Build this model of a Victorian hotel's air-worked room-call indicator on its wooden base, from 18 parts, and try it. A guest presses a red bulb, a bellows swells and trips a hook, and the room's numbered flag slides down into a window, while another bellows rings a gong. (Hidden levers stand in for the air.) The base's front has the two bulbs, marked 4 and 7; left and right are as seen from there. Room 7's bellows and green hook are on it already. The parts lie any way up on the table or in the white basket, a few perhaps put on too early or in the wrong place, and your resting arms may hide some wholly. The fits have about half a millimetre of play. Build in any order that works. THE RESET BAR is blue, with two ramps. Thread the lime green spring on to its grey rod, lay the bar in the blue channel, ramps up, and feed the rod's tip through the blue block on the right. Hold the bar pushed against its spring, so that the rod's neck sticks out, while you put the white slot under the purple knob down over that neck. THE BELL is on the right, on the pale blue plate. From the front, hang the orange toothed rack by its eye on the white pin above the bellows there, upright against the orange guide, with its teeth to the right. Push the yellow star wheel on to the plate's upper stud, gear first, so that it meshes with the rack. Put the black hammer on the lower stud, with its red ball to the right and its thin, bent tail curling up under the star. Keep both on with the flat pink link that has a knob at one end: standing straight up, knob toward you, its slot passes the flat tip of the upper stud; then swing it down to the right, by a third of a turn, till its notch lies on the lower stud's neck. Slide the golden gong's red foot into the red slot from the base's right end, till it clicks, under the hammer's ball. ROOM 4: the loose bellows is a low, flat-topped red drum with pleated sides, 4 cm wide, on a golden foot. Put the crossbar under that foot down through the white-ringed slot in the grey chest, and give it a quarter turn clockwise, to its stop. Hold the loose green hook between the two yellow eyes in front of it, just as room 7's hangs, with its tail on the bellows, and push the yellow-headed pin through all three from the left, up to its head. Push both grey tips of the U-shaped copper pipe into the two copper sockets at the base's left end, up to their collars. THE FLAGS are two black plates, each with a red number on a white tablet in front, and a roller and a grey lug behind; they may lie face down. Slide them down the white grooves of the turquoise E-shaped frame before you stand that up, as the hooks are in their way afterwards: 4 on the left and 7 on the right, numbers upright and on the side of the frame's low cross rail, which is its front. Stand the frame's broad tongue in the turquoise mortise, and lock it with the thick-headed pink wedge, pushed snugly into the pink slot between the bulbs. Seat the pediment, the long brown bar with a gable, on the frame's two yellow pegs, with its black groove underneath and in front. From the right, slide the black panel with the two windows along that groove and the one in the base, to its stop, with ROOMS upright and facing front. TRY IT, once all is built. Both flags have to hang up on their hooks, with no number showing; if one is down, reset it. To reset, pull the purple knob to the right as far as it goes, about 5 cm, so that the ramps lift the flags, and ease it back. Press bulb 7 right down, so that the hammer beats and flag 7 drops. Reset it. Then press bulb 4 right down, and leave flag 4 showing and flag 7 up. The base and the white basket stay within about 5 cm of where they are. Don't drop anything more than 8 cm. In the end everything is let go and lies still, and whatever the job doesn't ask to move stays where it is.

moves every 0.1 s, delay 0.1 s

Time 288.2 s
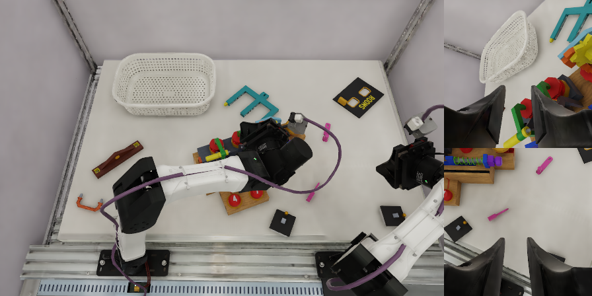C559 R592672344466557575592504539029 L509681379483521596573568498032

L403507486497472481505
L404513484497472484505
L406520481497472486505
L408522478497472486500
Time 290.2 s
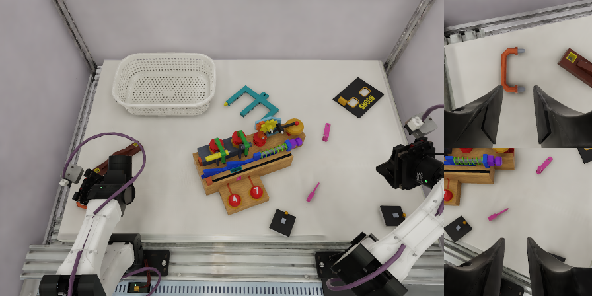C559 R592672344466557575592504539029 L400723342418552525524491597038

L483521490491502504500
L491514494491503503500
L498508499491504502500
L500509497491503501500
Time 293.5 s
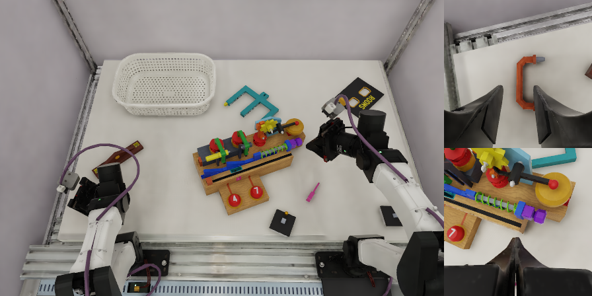C559 R555705377434548557572520566000 L396728340416550522525501597038

R471497545508497506500
R477491541508498504500
R484479534510499503500
R489474526512500503500
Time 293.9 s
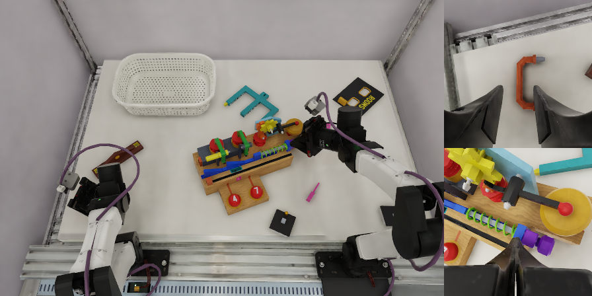C559 R549712386430547554569525568000 L396728340416550522525501597038

R492475518511501502500
R494479514509501501500
R494481513508500501500
R495482513508501501500
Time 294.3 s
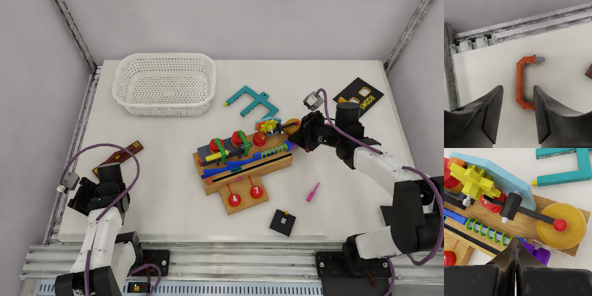C559 R548710387430545555569524568000 L396728340416550522525501597038

R496483512507501501500
R497487509506501500500
R499492505503501500500
R500497502
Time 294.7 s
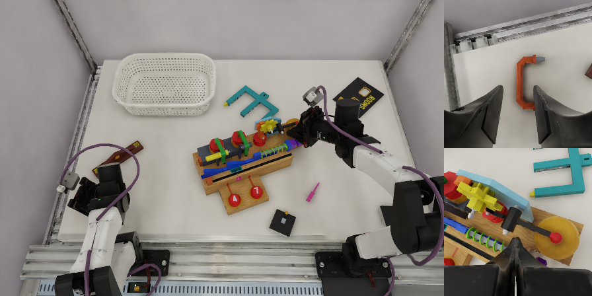C559 R546706391430541558569520569000 L396728340416550522525501597038

hold
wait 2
R499499502
R498500504
R498500506
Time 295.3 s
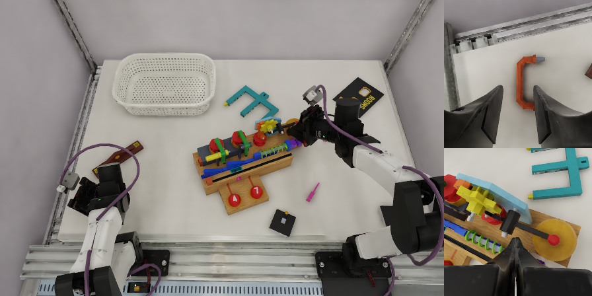C559 R546705391430541559570519569000 L396728340416550522525501597038

R497503507
R497506508
R496508508
R496507508
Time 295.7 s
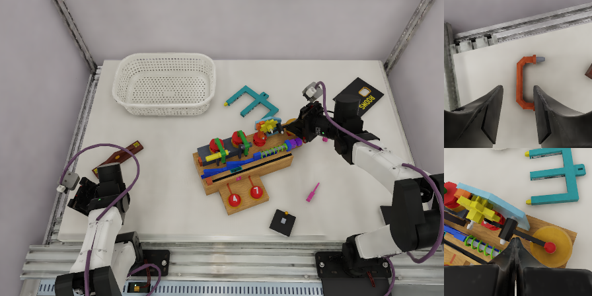C559 R546704394430540559570519569000 L396728340416550522525501597038

R496506508
R497506508
R498506506
R499507503
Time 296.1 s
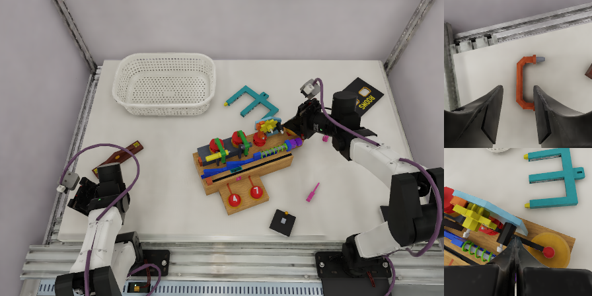C559 R545703396430540559570519569000 L396728340416550522525501597038

R499508501
R499508501
R499508501
R499508500
R499508500
R500508500
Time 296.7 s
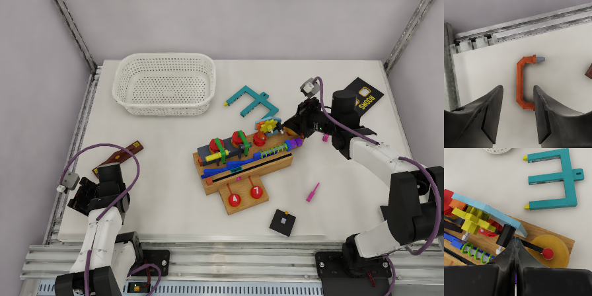C559 R545703396430540560570519569000 L396728340416550522525501597038

R500500500500500500500
hold
hold
hold
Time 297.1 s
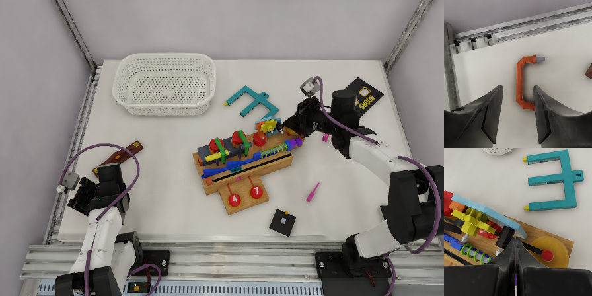C559 R544703397430539560570519569000 L396728340416550522525500597038

L495504506501501499500
L490509511501503498500
L487514511501503498500
L487518509499502498500
R501501498 L491520504498502498500
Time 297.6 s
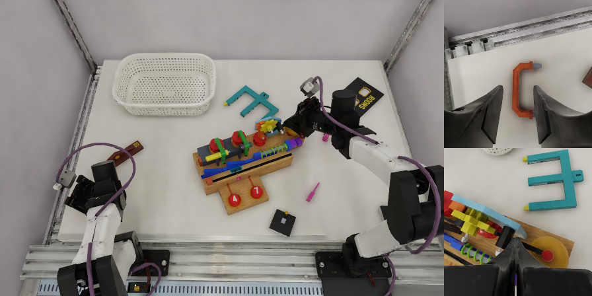C559 R544703397430539560570519569000 L392730342417552521525500597038

L492520499497502497500
L495515497
L498512496
L501509498
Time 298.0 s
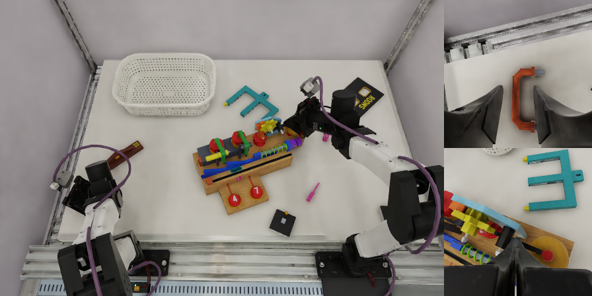C559 R544703397430539560570519569000 L390733343418554520525502597038

L502509497
L502509496
L502510495
L502508495
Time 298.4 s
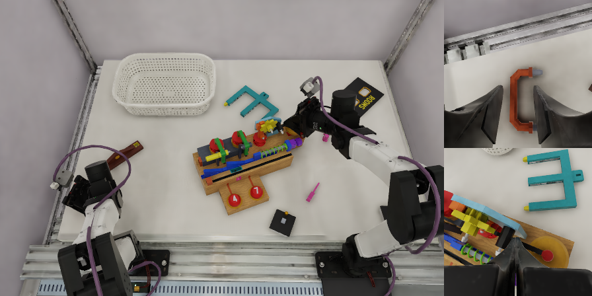C559 R544703397430539560570519569000 L390734343419554521526502596038

L500505497499500500462
L499501499500500500462
L499500500500499500475
L500500499500499500493
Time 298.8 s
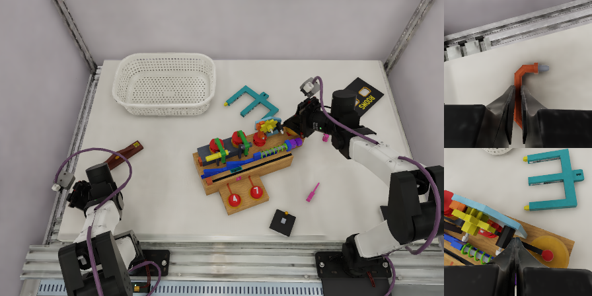C559 R545703396430540560570519569000 L390735342419555521527502596008

L500500500500500500493
L500499500500499500493
hold
hold
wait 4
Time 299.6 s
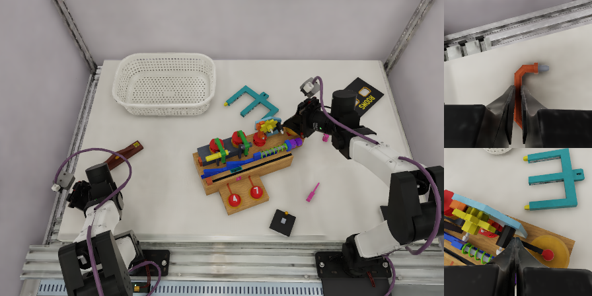C559 R545703396430540559570519569000 L390736342419555521526502596008

R502502496 L502494496497499499493
R505504491 L505488493494499498493
R507506484499500499500 L515478499496501498493
R508508478498499499500 L523468507501502500493
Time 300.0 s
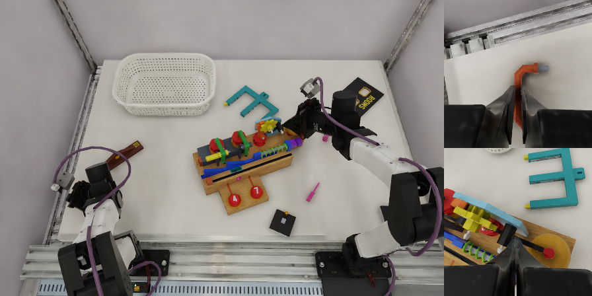C559 R545704394430541559570520569000 L392734341420557519526505596008

R512507472 L542473516503509501493
R515507468499499499500 L554483517502512501493
R516500463498499498500 L564493514501518503493
R514490462498500497500 L565495512501520505493
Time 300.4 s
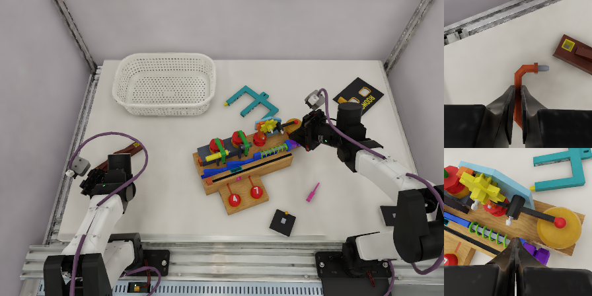C559 R549707384432544559571521567000 L409727350426557536545501589008

R506470472500499497500 L565490510504523508493
R501458480500499496500 L565483511507525509493
R500451485500500495500 L566477511511528509493
R500443489502500495500 L566473510513530509493
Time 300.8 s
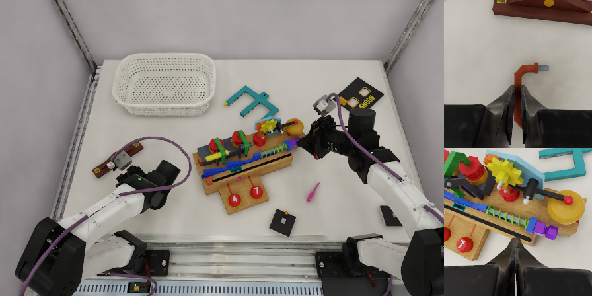C559 R551695377434545560572518566000 L434725355440552561573502569008

R501442482504500495500 L566470509514529507493
R503445478505500495500 L567468509514528505493
R504454477504500496500 L560474512512520503493
R504460479504500496500 L554480514510513502493
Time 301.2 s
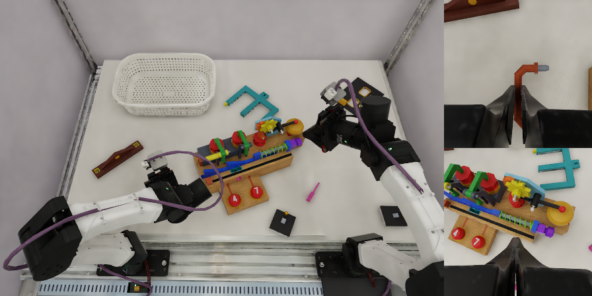C559 R552677371436544563573512567000 L457719356463542583591499541008

R503468485503500497500 L543489515506507503493
R501471490504500498500 L536494513504504503493
R500479496504499499500 L522494509504502502493
R499486500503499499500 L511493506504501501493
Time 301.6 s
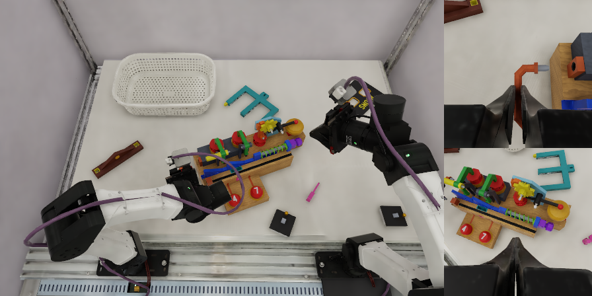C559 R553670366437544564574509567000 L468719360467540586593501536008

R498490503503499499500 L503492503504500500493
R498489505504499499500 L502491503504500500493
R497488506504499500500 L501492502504500500493
R497487506505499500500 L501492502504500501493
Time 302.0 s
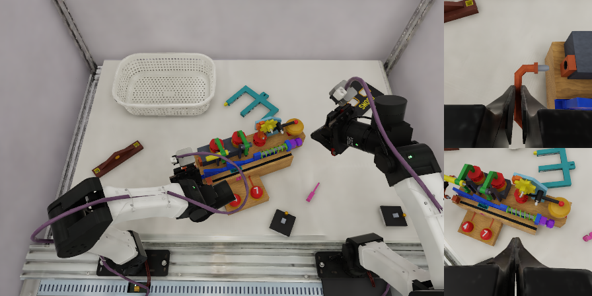C559 R553670365437545563574509567000 L469719360467539586593501536008

R497489506504499500500 L502492502503501500493
R498494505 L501494502
R499498505 L500496501
R500499504 L500497501
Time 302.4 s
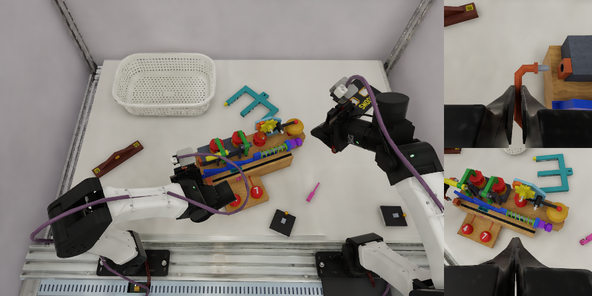C559 R553668366437544564573508567000 L470717360467537587594500535008

R500498502
R500497502
R500498501
hold
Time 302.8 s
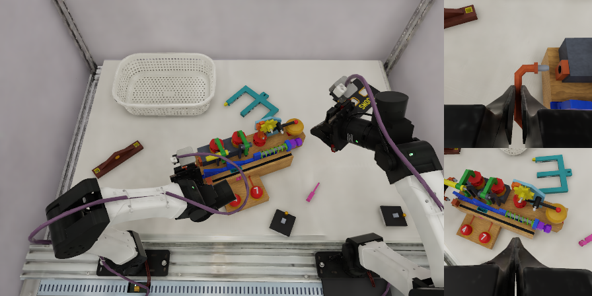C559 R552668366437543564573507568000 L470717361468536587594500535008

hold
L499502499
L499502499
hold
L499502499
L499502499
hold
hold
L499502499
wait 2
L502502501498499501493
L504502503497499501493
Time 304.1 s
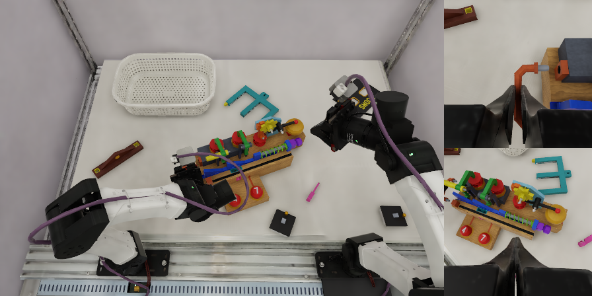C559 R552667366437543564573507568000 L470716361468536587594499535008

L505502503497499501493
L508501503496500501493
L509501503496500501493
L508501503496500501493
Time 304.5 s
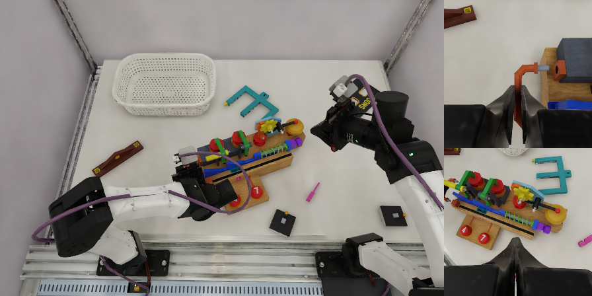C559 R552667366437543564573507568000 L471716361467537587594501535008

L506502502496500501493
L503502501497500500493
L502502500497500500493
L503502500
